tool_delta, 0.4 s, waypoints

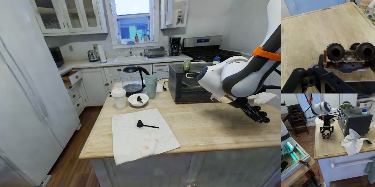R 532 377 428, 78 60 -17, -25 5 -97, 75. Camera 417, -3 46 89, 100 7 0

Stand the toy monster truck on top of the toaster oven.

R566463436512471550460
